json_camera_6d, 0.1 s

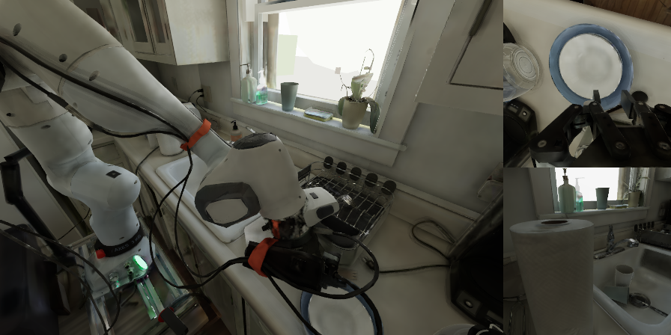R 141 244 440, 41 83 37, -76 8 65, 31. Camera 576, -1 -84 -54
{"arm": {"position": [0.141, 0.244, 0.440], "rotation": [-0.513, 0.545, -0.663, -0.756, 0.078, 0.649], "gripper": 0.031}}

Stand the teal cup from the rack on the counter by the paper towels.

{"arm": {"position": [0.126, 0.227, 0.435], "rotation": [-0.521, 0.525, -0.673, -0.761, 0.070, 0.645], "gripper": 0.031}}
